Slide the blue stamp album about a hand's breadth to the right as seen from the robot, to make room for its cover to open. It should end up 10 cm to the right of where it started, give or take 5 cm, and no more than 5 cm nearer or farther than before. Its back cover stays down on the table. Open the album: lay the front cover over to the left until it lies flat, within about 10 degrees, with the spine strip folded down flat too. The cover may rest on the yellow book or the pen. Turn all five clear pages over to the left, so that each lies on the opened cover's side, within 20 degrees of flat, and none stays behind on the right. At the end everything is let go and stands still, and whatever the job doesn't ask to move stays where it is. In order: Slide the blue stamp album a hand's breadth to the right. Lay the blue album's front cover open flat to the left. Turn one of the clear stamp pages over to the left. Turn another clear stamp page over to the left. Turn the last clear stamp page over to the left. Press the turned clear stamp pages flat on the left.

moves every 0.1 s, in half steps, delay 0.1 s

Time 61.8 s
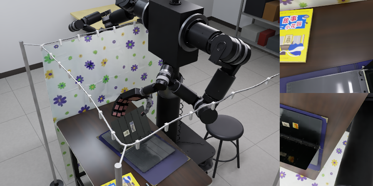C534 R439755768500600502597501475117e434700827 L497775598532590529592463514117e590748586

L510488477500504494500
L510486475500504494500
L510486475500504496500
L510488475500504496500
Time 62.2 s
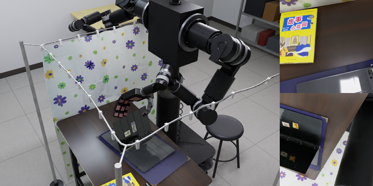C534 R439755768500600502597501475117e434700827 L499772594536589527591460511117e587747581

L507490481500504496500
L507492481500504496500
L510492477500504496500
L512492475500504496500
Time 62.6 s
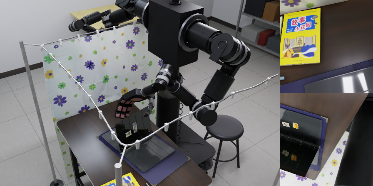C534 R439755768500600502597501475117e434700827 L501770589540588526590457508117e585746577

L512492475500504496500
L512492475500506496500
L510492475500506494500
L510492475500504494500
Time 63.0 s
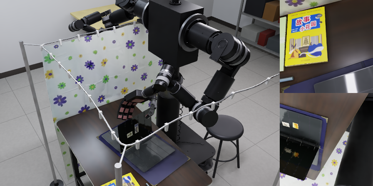C534 R439755768500600502597501475117e434700827 L504769584544586524589454504117e584745573

L505496484
L509498485
L515500481500502496500
L516500477
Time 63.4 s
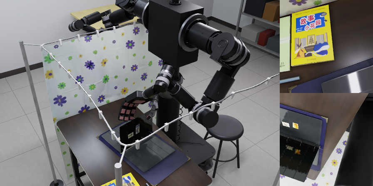C534 R439755768500600502597501475117e434700827 L506768580547585523587451503117e583744570

L514498475500502496500
L514500475
L514498477500502496500
L511500485
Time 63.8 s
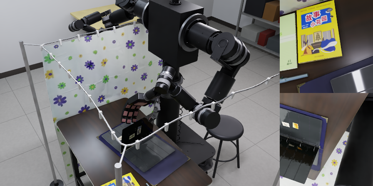C534 R439755768500600502597501475117e434700827 L509768575550584522586449501117e583743566

L511502485
L517506481
L519506481
L517506483
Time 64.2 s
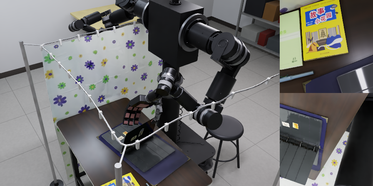C534 R439755768500600502597501475117e434700827 L512768572550584522586448501117e585743564

L515506483
L513504485
L511504487
L511504489
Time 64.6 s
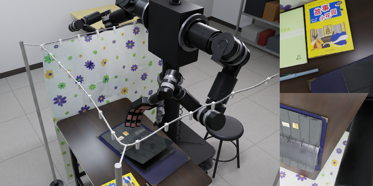C534 R439755768500600502597501475117e434700827 L515769568550584522586448501117e588744562

L511504489
L506502494
L500488500
L494476504
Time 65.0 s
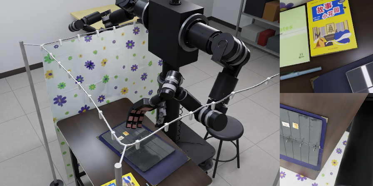C534 R439755768500600502597501475117e434700827 L517769567551583522585448501117e589744562

L492474507
L492474507
L494482504
L498492502
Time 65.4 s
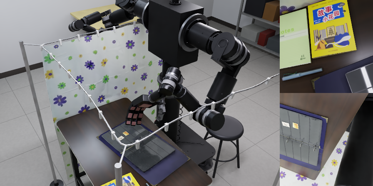C534 R439755768500600502597501475117e434700827 L516765568551583522585448501117e586743561

hold
hold
hold
L496502502e500500502
L487508513502500502500e500502506
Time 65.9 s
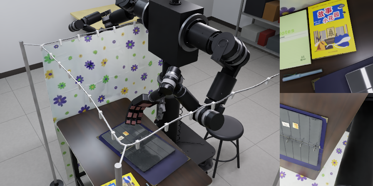C534 R439755768500600502597501475117e434700827 L515764568550584522585448501117e585743562

L476516528506502506500e505506512
L467524541511504507500e507508519
L458530551511502509500e510510525
L450536560513500513500e512512531
